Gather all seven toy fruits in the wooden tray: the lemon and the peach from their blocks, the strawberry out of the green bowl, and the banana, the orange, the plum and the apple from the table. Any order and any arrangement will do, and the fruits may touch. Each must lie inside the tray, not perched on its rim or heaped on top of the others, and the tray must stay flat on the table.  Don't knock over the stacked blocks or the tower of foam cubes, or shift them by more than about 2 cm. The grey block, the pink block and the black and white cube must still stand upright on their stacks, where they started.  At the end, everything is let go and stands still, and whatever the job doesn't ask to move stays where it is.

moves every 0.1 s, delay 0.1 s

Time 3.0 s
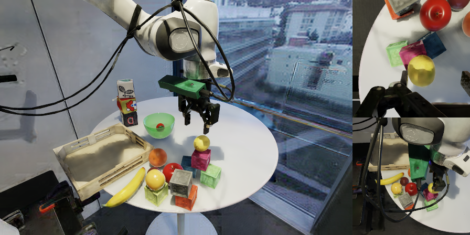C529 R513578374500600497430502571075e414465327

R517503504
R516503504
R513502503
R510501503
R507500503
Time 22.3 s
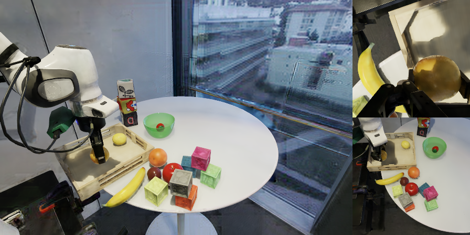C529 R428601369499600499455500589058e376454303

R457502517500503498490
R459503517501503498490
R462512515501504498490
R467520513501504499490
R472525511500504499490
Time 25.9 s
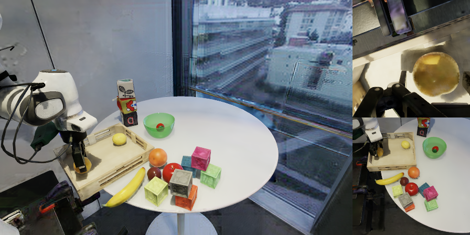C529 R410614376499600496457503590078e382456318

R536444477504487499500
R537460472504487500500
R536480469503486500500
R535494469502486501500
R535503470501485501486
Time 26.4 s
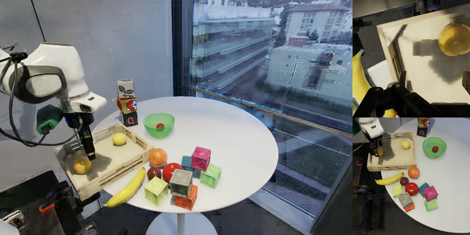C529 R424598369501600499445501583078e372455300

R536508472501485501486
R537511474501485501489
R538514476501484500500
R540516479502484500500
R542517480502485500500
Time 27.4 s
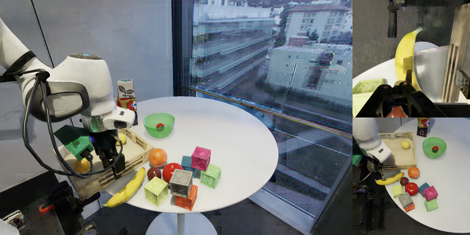C529 R447604352498600499424500566064e383454305

R521511494501493498500
R518511495502493498500
R517511496502494498500
R516511496502494498500
R515510497502495498500
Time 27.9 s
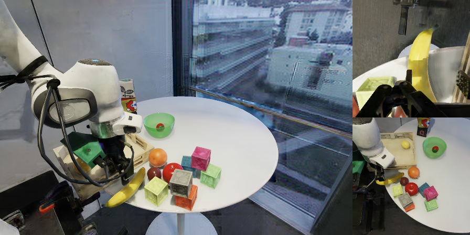C529 R452607349499600498421500561064e388455308

R514510497502495498500
R514510497502495499500
R513509497502496499500
R512507499502497498500
R509505500503498498500
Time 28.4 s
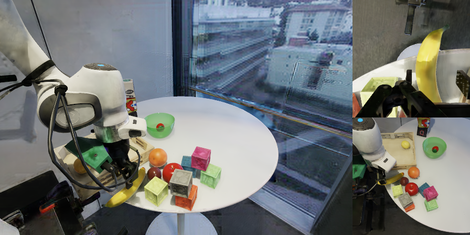C529 R454609348498600497419500559064e391455310

R507504501503498498500
R506503501503498498500
R506503502503498498500
R506503502503498498500
R504503501
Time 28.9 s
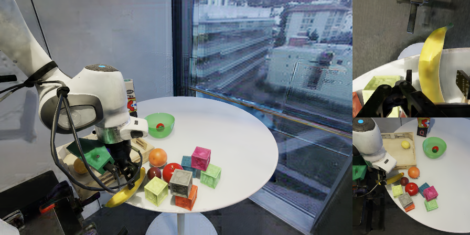C529 R455609348500600498419501558064e392455311

R501503500
R499502500
R498501501
R498500501
R498499501
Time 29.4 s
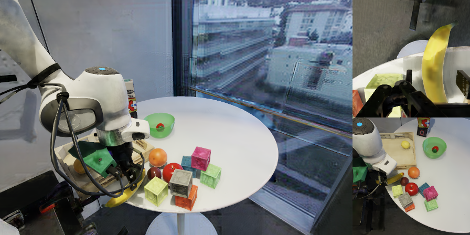C529 R456610348500600500418501557064e393456312

R498499501
R498499501
R498499501
R499499501
hold
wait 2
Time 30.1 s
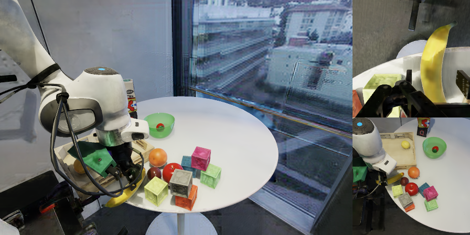C529 R456610348500600500418500557064e394456313

R500512503500504500500
R501524506500507500500
R500537506500506500500
R501548503498503501500
R501541501
R503530501497499501500
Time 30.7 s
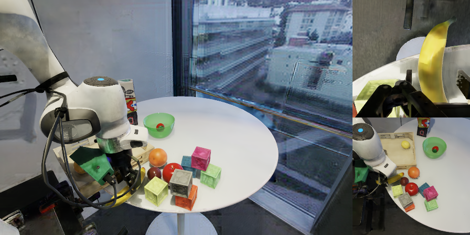C529 R455618349501600501422500562064e399458319

R505517502
R506508504
R506504504
R505503504
R503504503500499501460
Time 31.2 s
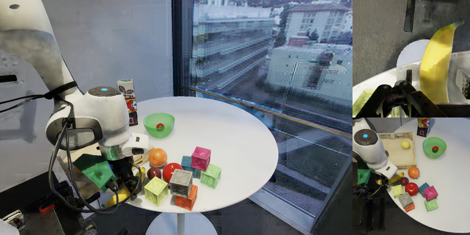C529 R455622349501600500421501562064e404460324

R502504500500500501460
R501504499500500501460
R501502498500500501460
R500501499500500500460
R499500500500500500465
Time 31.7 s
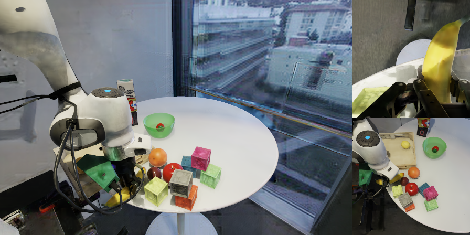C529 R456623350500600500421500561034e404460324

R494478501499500500466
R491455503499500500466
R482434510500501501466
R474419518
R475433515502502500490
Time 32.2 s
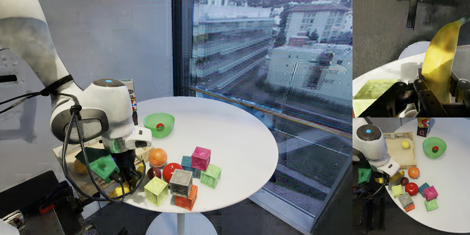C529 R456612352499600498420501560034e397458317

R466439519
R458447524
R454458529
R454465531
R458474527
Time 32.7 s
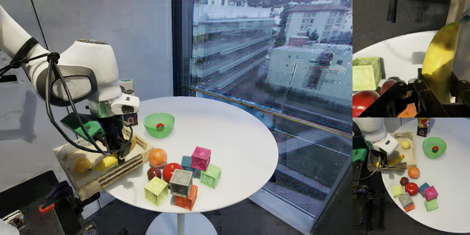C529 R446594363499600500420499560034e380454302

R459481526
R459485526
R460488527500503500490
R460489528500503500490
R460488530500503501490
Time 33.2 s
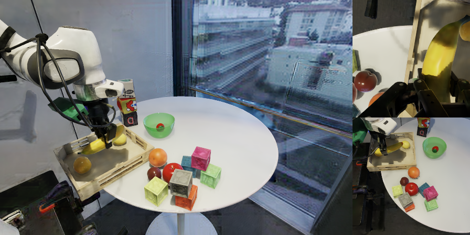C529 R432590376501600500419500559034e375454298

R462488529499503501490
R463488531499503501490
R463489532499503500490
R464491531499503501490
R464499532499503501490
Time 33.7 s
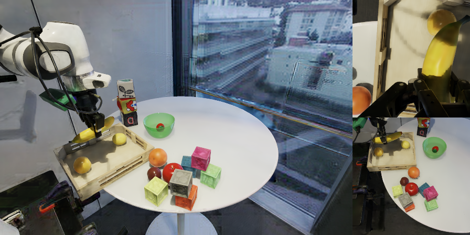C529 R420587387501600501419500559034e374454300

R464505532498504501490
R468509529498504501490
R475522524498503501490
R482534519499503501490
R488541515500503500490
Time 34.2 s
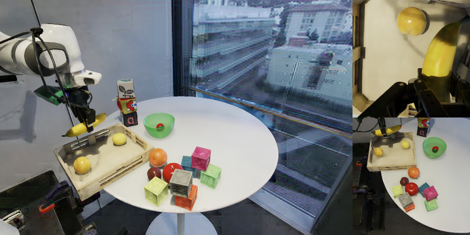C529 R410591396500600500419500559034e377455308

R492547510500504500490
R495548507500503500490
R497546505
R499534503
R500529502
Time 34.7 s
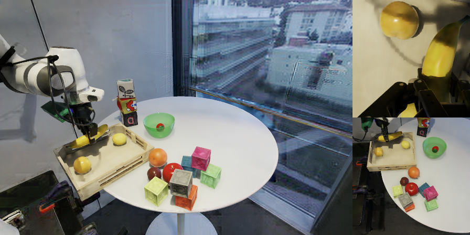C529 R408607398498600500420499560034e383456322

R501523503
R502520503500502498490
R503517502
R503515502
R504512502
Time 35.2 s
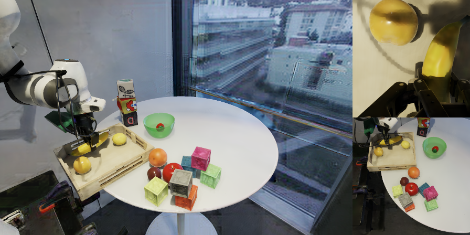C529 R407615398498600500420499560034e388459331

R504511501
R505510501
R505510501
R504508501
R504505501
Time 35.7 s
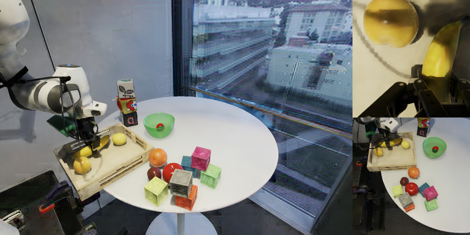C529 R407619398498600499420499560034e390461335

R503502501
R503500500
R503499500
R503499500500501497520
R502499500500501498520
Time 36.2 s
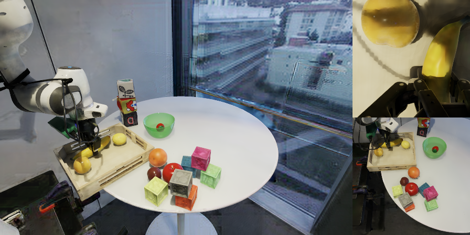C529 R408620399499600499421499561034e391461336

R500499500500501499520
R499499500500501499513
hold
hold
hold
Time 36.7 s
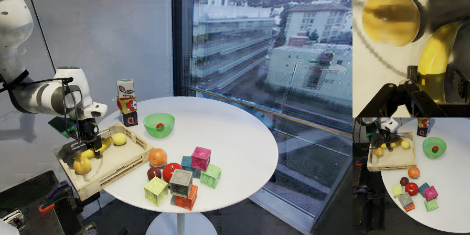C529 R408620399500600499421501562054e390461336

hold
hold
R510477497500495500500
R520455495500491500500
R534448491500485500500
R543447487500482501500
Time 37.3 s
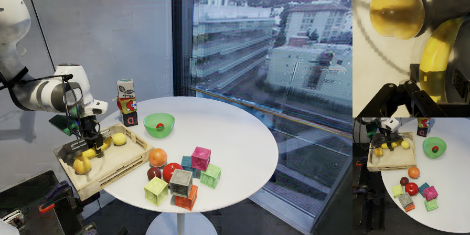C529 R412614399501600500418501557054e389460332

R545460484499480501500
R545473483498479502500
R544485484498479503500
R544491486498478503500
R544494488498478504500
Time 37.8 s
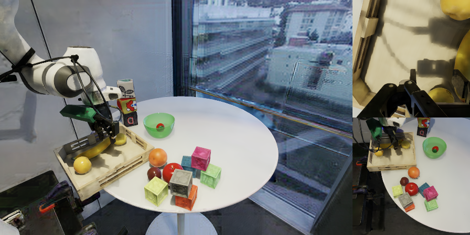C529 R432603394503600501406503533054e388456321

R544496489498478504500
R544498491498478504534
R545499491498478504534
R545501492498478504531
R546501492499478504522
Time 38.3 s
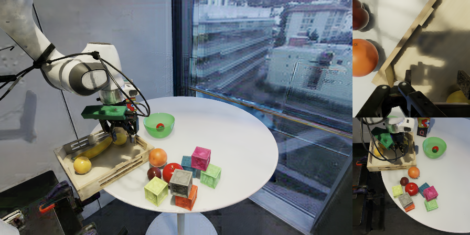C529 R450600390504600500400504507079e392457322

R546502493499478504513
R546503493499478504500
R532503496499484504500
R529504497499485505500
R525504498499486505500
